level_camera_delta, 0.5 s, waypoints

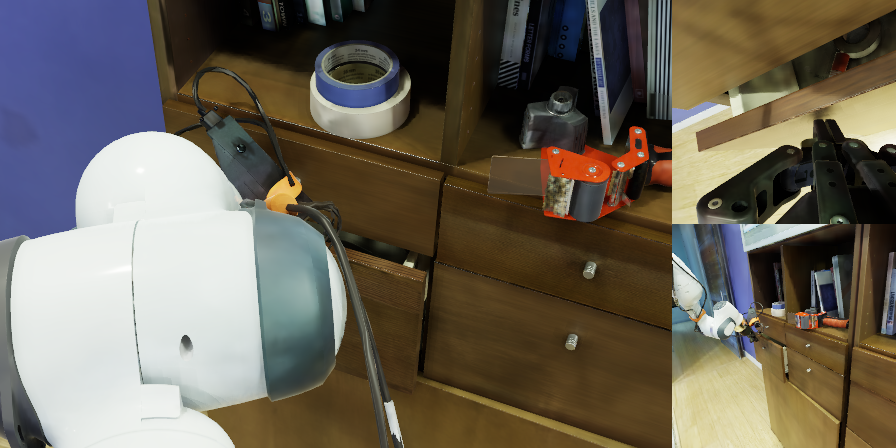R -140 870 859, -4 77 63, 69 48 -54, 0. Camera 1062, 0 70 72, 100 0 0

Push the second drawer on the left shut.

R505504535505500499500
